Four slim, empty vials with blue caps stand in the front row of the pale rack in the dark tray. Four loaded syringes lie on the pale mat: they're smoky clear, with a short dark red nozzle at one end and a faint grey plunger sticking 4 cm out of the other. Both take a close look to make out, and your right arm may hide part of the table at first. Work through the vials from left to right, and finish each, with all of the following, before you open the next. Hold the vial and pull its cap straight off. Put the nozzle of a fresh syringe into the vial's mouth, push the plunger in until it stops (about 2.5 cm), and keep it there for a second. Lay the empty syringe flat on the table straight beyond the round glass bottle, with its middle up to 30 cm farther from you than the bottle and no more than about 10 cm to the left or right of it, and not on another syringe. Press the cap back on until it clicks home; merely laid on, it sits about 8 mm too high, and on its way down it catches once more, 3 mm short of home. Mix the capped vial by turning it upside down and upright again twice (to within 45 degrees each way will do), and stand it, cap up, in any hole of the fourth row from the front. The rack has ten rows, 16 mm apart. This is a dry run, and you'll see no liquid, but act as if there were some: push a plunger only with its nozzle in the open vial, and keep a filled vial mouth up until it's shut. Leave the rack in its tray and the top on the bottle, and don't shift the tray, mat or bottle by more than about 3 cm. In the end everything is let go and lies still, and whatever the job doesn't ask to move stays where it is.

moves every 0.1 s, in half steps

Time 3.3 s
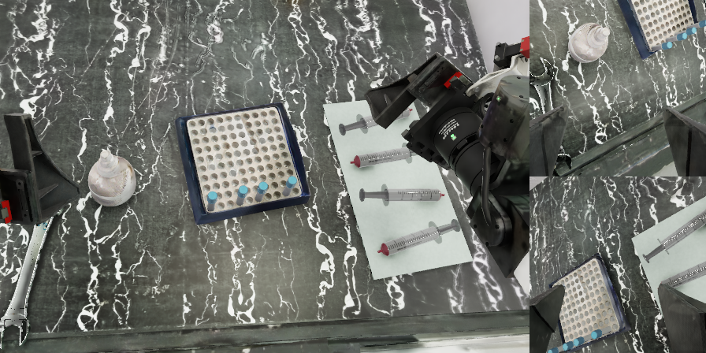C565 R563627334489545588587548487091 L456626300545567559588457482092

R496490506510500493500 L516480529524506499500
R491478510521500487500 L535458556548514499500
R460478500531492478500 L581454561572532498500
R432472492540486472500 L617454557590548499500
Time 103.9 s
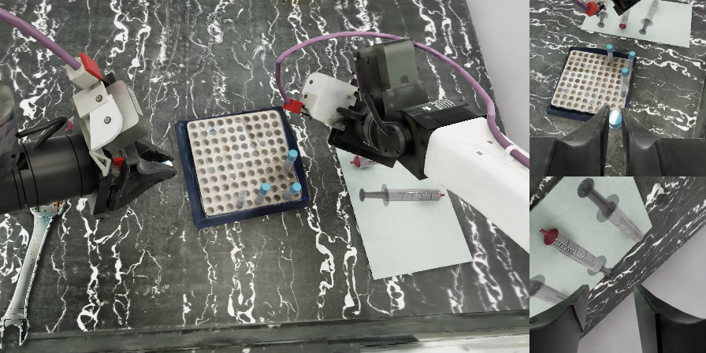C565 R571650337515583553520445581045 L492617305586529543544500410014

R599550373390440468500
R580542392405450481500
R549550415424466490500
R528558429436476494500
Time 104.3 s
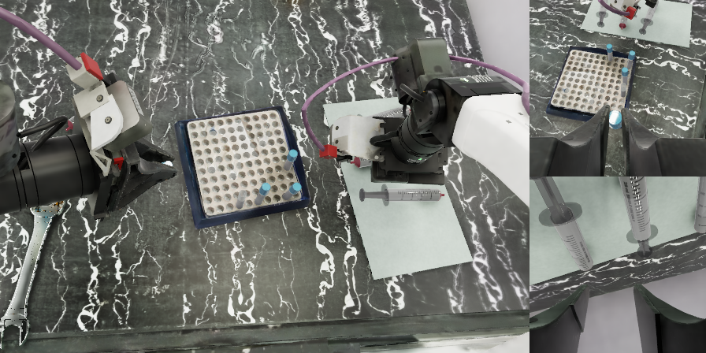C565 R584656328518596521497480598045 L492618305586529543544500410014

R509550442452484497500
R503536452464490498500
R502514462478496499500
R504502468484498499500
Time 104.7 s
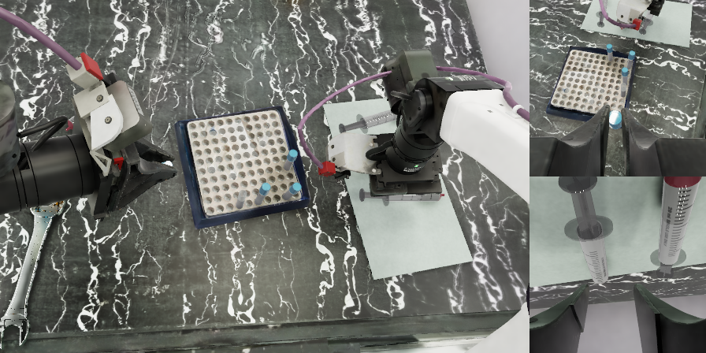C565 R585662325519598510492492599045 L492618305586529543544500410014

R504500470484498499500
R504500470484500499500
R504500470486500499500
R504500470486500501500
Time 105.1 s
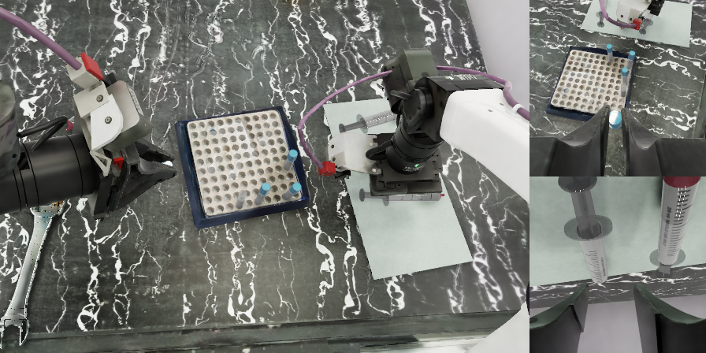C565 R584662325519598509492492599045 L492618305586529543544500410014

R504500472486500501500
R503500476488500499500
R501500484492500500500
R500500492
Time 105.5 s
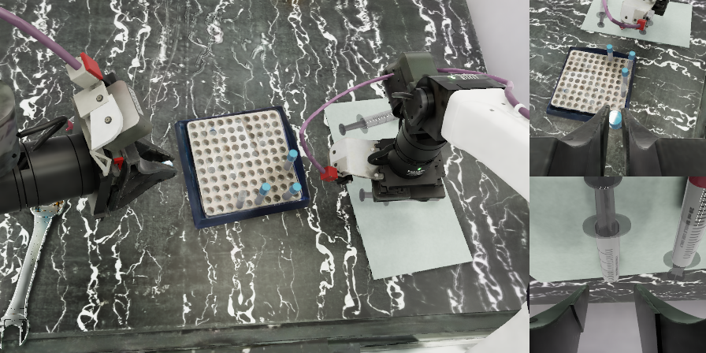C565 R585662322518598504492498600045 L492617305586529543544500410014

hold
hold
R498500504
R498500504
R498500504
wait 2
R493512514506498500500
R489524523512498501500
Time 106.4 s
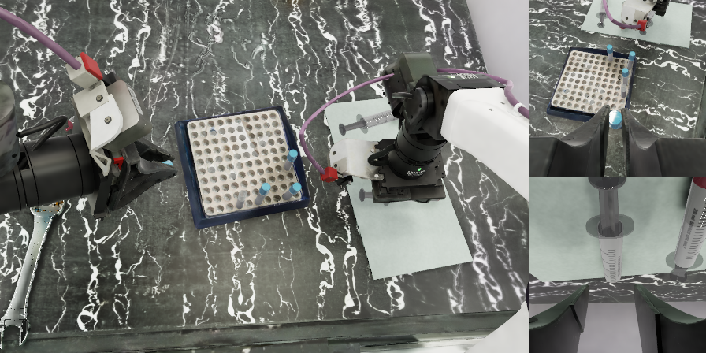C565 R585662322518598504492498600045 L492617305586529543544501410014

R491540518508498500500
R494554506
R497558486496498500500
R499554474492498498500
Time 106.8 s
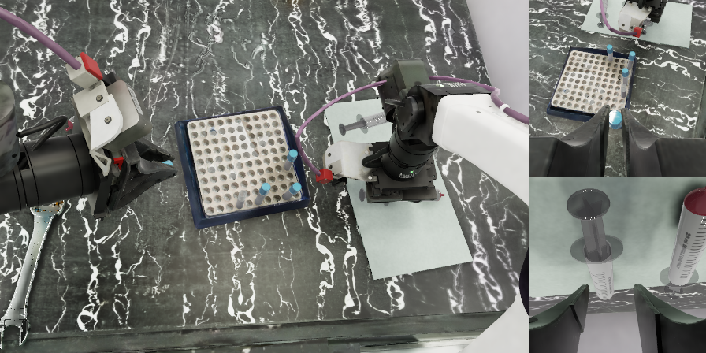C565 R585668323518598505492496600045 L492617305586529543544501410014

R497536480494498498500
R497524486
R497516488
R499514488
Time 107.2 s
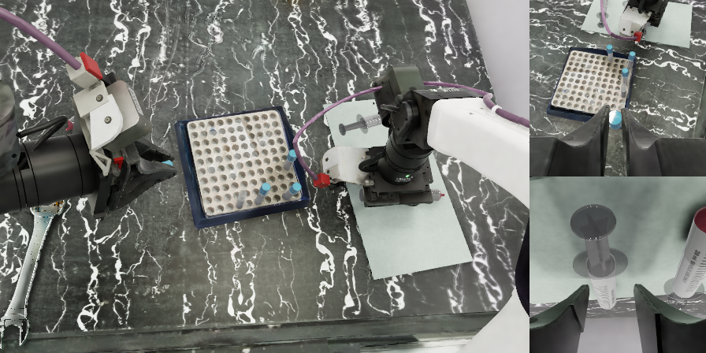C565 R584670323518598505492497600045 L492617305586529543544501410014

R499514486
R499514484
R499512486
R500506492
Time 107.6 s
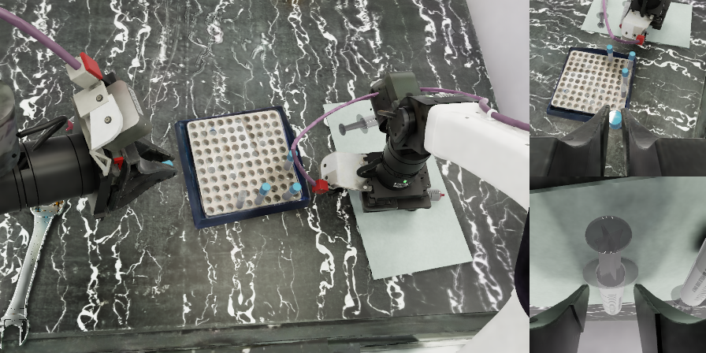C565 R584672321518598503491499600045 L492617305586529543544501410014

hold
hold
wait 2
R500500500
R500502502
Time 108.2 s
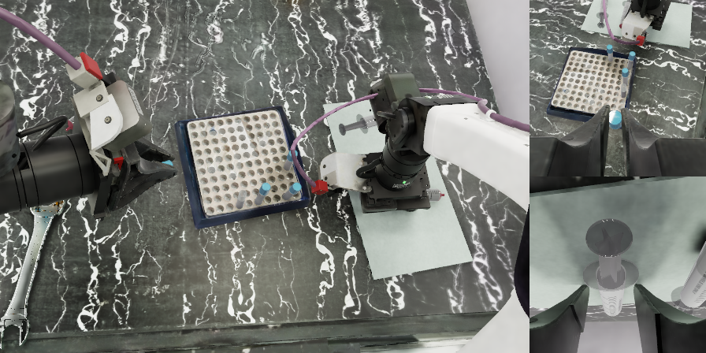C565 R584672321518598503491498600045 L492617305586529543544501410014

R500504504500500500460
R500506504500500500460
R502504502500500500470
R502504500498500500481
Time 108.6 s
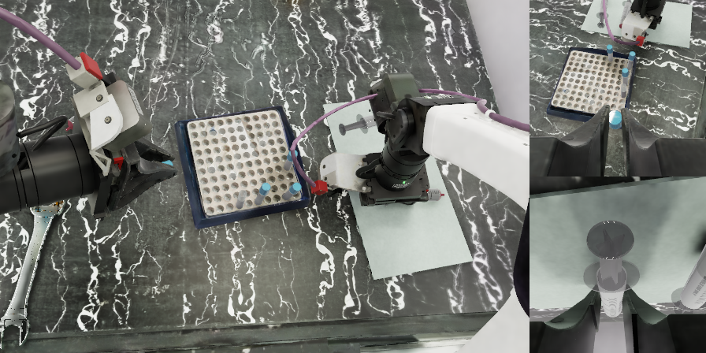C565 R584672321518598503491498600021 L492617305586529543544501410014

R503502490494500500481
R505498480490500497481
R503480484492504500490
R500460492496506500490
R494426506514516507490
R484390529535524512490
R472354542563536522490
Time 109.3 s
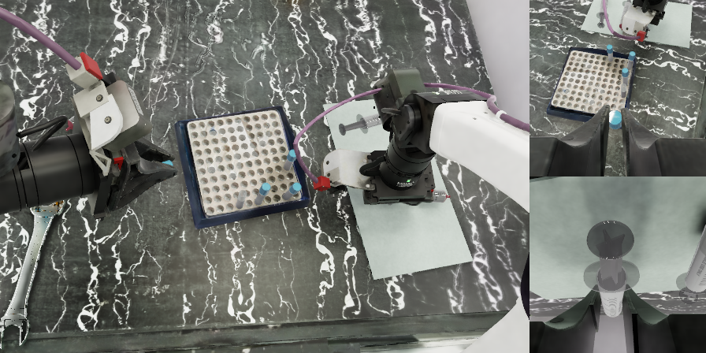C565 R584666320518598506496494600021 L492617305586529543544501410014

R462332544578544530490
R440332539582548543490
R424346532579548552490
R410362531575544562490
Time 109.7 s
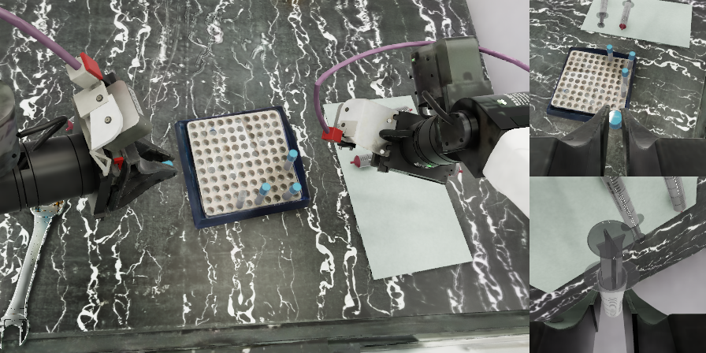C565 R576641324506591542519458589021 L492617305586529543544501410014

R402368535572542572490
R394368536572538582490
R388364540571536590490
R376378531567530596490
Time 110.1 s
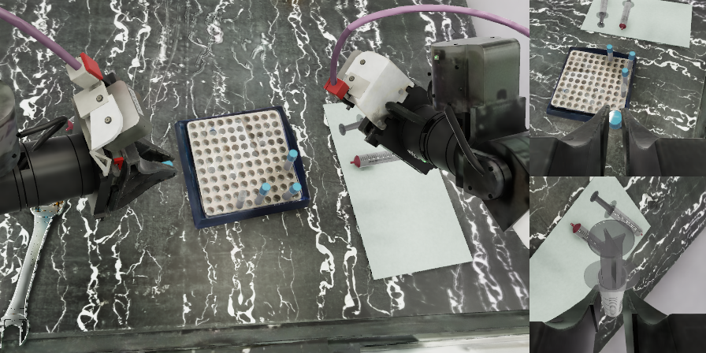C565 R562626326487572568549445568021 L492618305586529543544500410014

R366388525562524602490
R359398510556516609490
R358396504554512615490
R360390492551506621490
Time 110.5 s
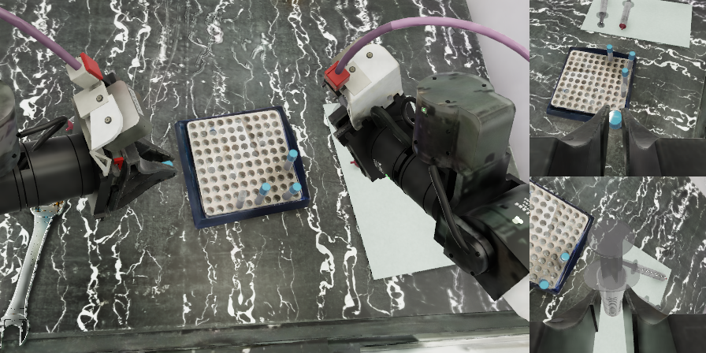C565 R543621323466547581574460554021 L492618305586529543544500410014

R365384482549500625490
R379402473544496615490
R394416468536494606490
R415466475526496580490
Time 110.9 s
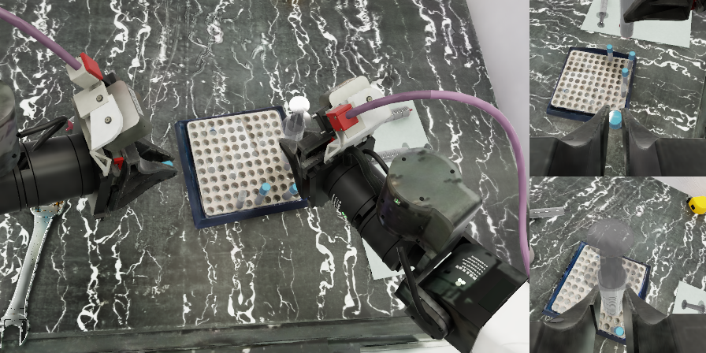C565 R524621316447520583582488556021 L492618305586529543544500410014

R433504482515498557490
R458524496510502537490
R474522501509504527490
R486502503511506523490
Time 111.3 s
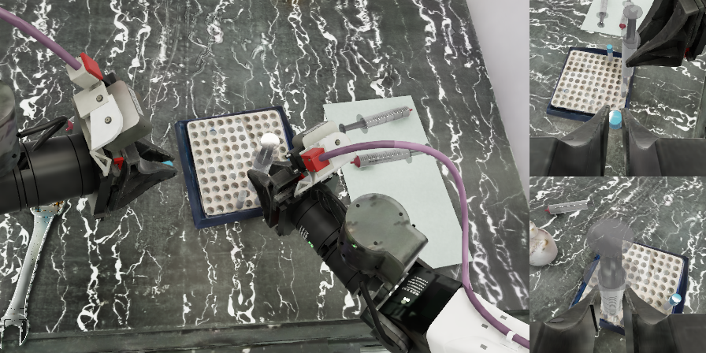C565 R518636312444519581582497557021 L492618305586529543544500410014

R488490505511504519490
R490474507511504517490
R491466510511504517490
R493458510513504517490
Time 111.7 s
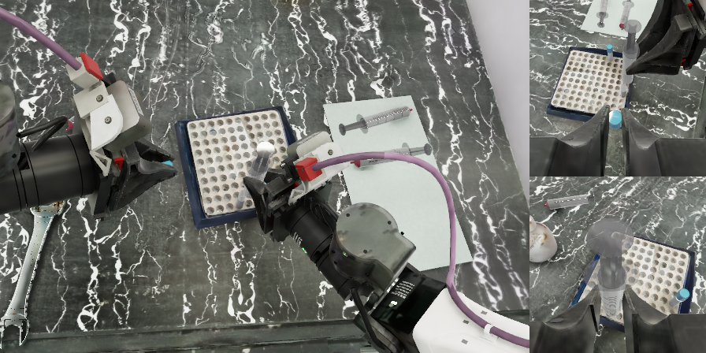C565 R517639312444519581582498557021 L492618305586529543544500410014

R494458508511504517490
R496462508511504515490
R494462508509504515490
R496462508509504515490
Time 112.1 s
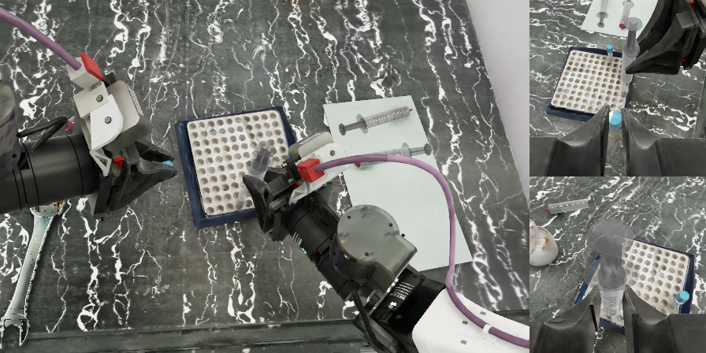C565 R517638312445516582583499556021 L492618305586529543544500410014

R496466508509502513490
R496472506507502510490
R498480504506500506490
R498488502
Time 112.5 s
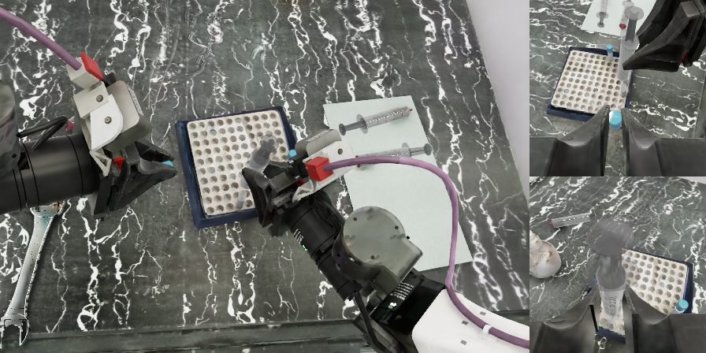C565 R516634313445511583583501555021 L492618305586529543544500410014

R498496502
R500498500
hold
R496504498
R494508494498498498490
R494518496496498496490
R494530496494498492490
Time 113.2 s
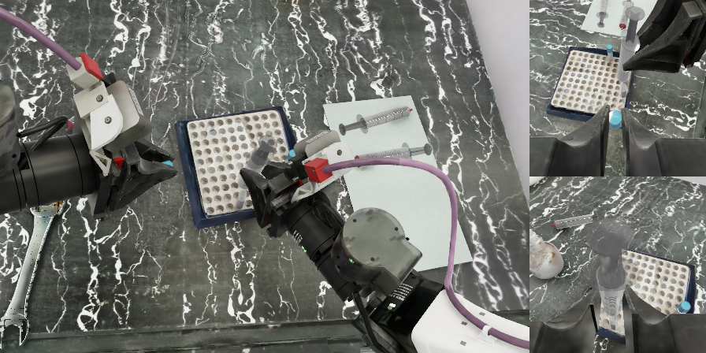C565 R515635312444511582583501556021 L492618305586529543544500410014

R498528500494498492490
R498522498494498494490
R500512498
R498510498
R498510498
R498510498
R500510498
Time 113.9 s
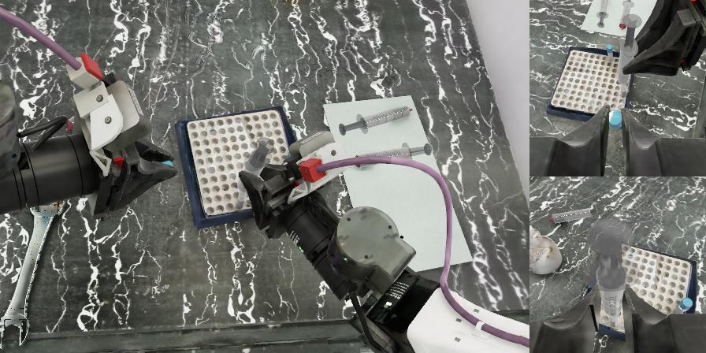C565 R515637312444513582583501556021 L492618305586529543544500410014

R500510498
R500508500
R500506500
hold
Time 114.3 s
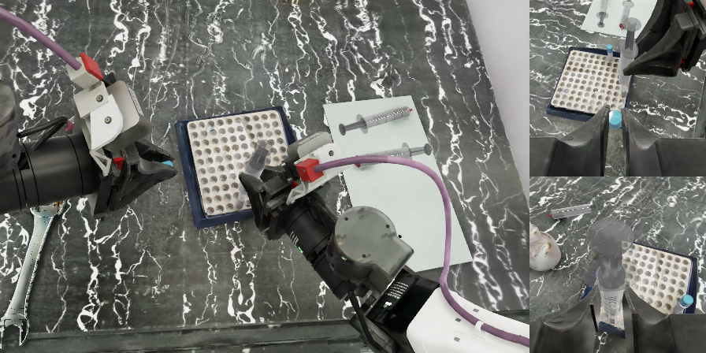C565 R516638312444515582583500556021 L492618305586529543544500410014

hold
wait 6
R498498502
R498500502
R498504502
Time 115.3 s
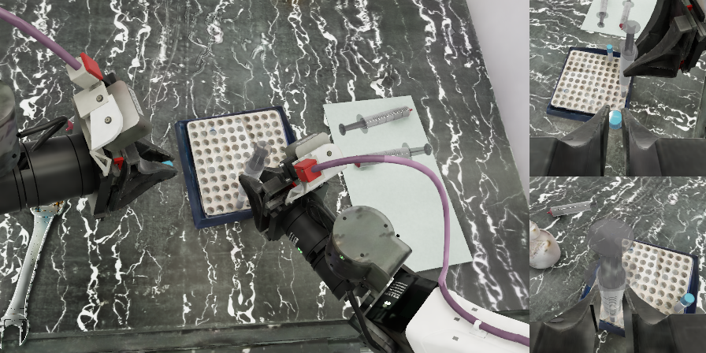C565 R515639312444516581583500557021 L492618305586529543544500410014

R498506502500500500490
R498510502498500498490
R498514502498500498490
R500520502496500496490
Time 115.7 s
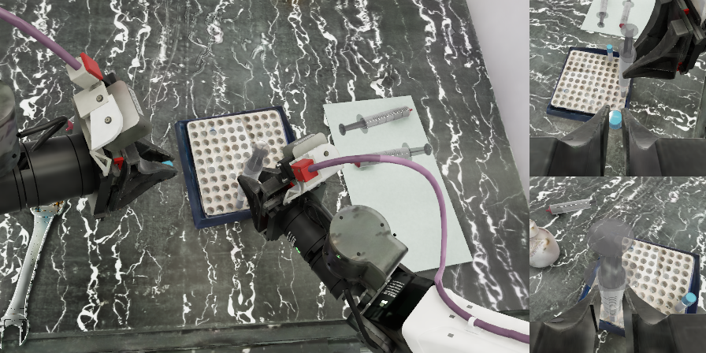C565 R515640312444516581583500557021 L492618305586529543544500410014

R500526500494500494490
R502526498494500494490
R502526496492500492490
R504526496492500492490
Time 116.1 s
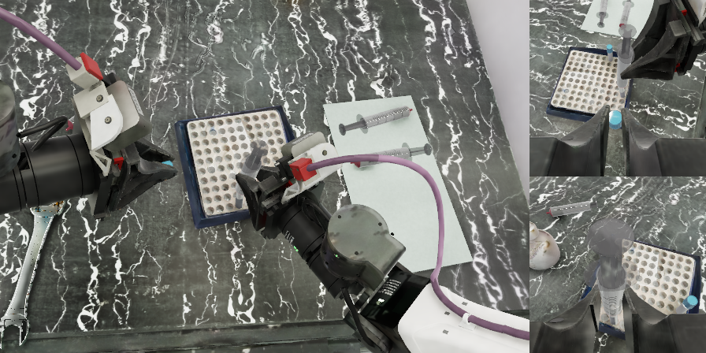C565 R515640313444516581583500557021 L492618305586529543544500410014

R504526496492500492490
R504526496492500492490
R504526496492500492490
R506526496492500492490
R506526496492500492490
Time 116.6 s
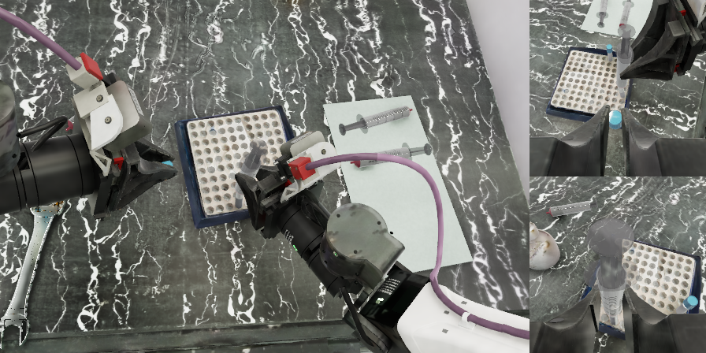C565 R514640313444516581582500557021 L492618305586529543544500410014

R506524494494500494490
R504524494494500494490
R506524494494500494490
R506524494494500494490
R506518494496500494490
R504510494496500496490
R504500494498500498490
R502490496500500500490
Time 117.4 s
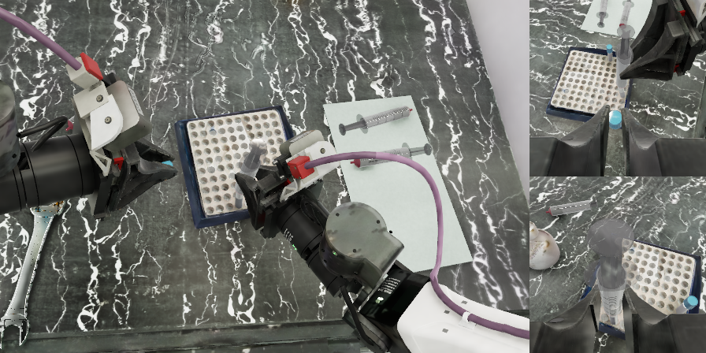C565 R514640313444517581582500557021 L492618305586529543544500410014

R502488496
R502486496502500502490
R500486498
R500486498
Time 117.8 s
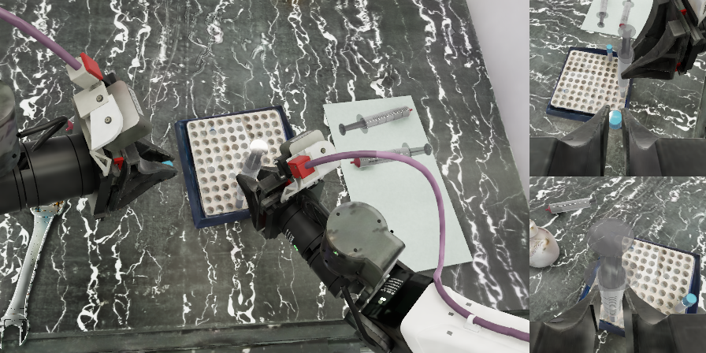C565 R515640313444518581582500557021 L492618305586529543544500410014

R500486498
R500486498
R500486498
R498486500504500504490
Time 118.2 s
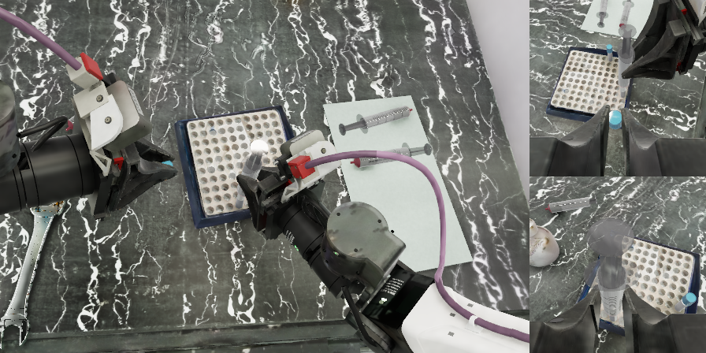C565 R515640312444518581582499557021 L492618305586529543544500410014

R498486500504500504490
R498486500504500504490
R498486500504498504490
R498486500504498504490
